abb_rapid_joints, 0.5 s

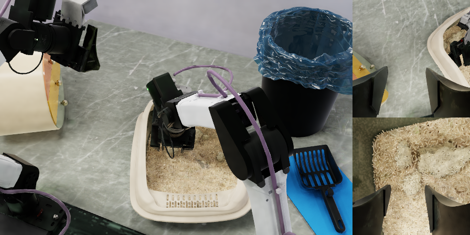R joints 53 115 77 -22 11 31, 288 49 31, 44 26 -86, 35 -93 -11, 57. L joints -9 57 67 -47 5 4, 274 248 276, 78 -21 -59, -25 -97 1, 60. Camera -368 -250 903, 63 27 -73, 38 -92 -2
T_ROB_R: MoveAbsJ [52.8,115.4,76.9,-21.9,10.9,30.8], vmax, fine, tool0;
T_ROB_R: g_MoveTo 57.3;
T_ROB_L: MoveAbsJ [-8.7,57.1,67.0,-46.9,4.7,3.7], vmax, fine, tool0;
T_ROB_L: g_MoveTo 59.6;

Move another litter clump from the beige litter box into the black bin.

T_ROB_R: MoveAbsJ [52.2,116.3,76.6,-20.5,10.4,30.2], vmax, fine, tool0;
T_ROB_R: g_MoveTo 58.2;
T_ROB_L: g_MoveTo 59.5;
